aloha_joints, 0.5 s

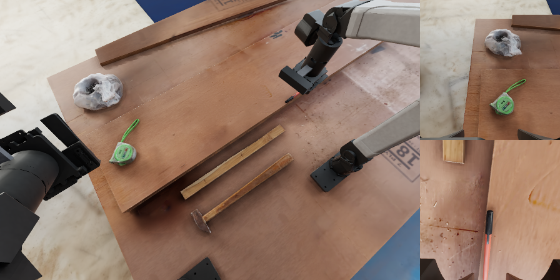R joints -9 95 68 -64 0 -105, 286 -388 68, -1 0 -100, 99 11 -1, 43. L joints 0 75 80 -48 -1 -1, 340 303 247, 74 2 -67, 3 -100 0, 74. Camera 120 132 584, 31 -21 -93, -56 -83 0
[0.009, 1.309, 1.400, -0.831, -0.015, -0.013, 1.00, -0.150, 1.652, 1.190, -1.120, 0.005, -1.836, 0.58]

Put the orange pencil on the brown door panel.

[0.009, 1.309, 1.400, -0.831, -0.015, -0.013, 1.00, -0.133, 1.708, 1.135, -1.053, 0.003, -1.725, 0.57]
